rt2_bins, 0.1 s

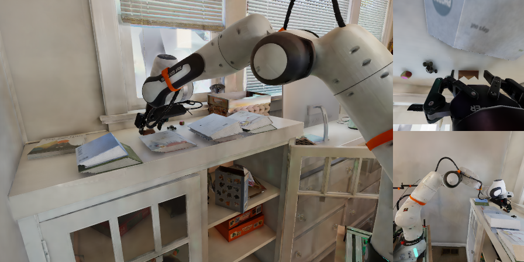R 837 -108 13, 46 -11 -88, 22 97 0, 87. Camera 127 547 277, 55 -79 -27, -82 -57 -3

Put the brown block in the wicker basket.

0 128 128 129 129 128 128 0
